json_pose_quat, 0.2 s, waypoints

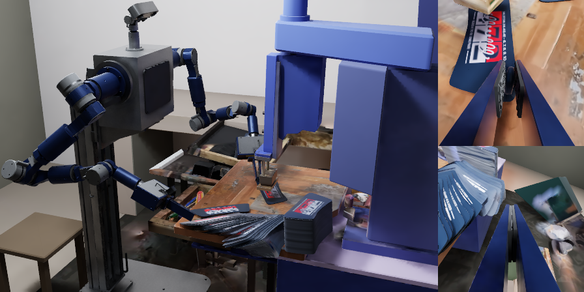R 385 -399 110, 92 -1 -39, 10 -96 27, 0. L 451 142 28, 30 -64 -70, -91 -42 0, 10. Camera 949 -1676 846, -32 88 -34, 94 34 0
{"right": {"position": [0.385, -0.399, 0.110], "rotation": [0.086, 0.824, 0.120, 0.547], "gripper": 0.000}, "left": {"position": [0.451, 0.142, 0.028], "rotation": [0.208, 0.779, -0.495, 0.324], "gripper": 0.010}}

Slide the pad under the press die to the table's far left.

{"right": {"position": [0.385, -0.400, 0.110], "rotation": [0.084, 0.824, 0.118, 0.548]}, "left": {"position": [0.467, 0.172, 0.029], "rotation": [0.197, 0.783, -0.483, 0.338], "gripper": 0.000}}
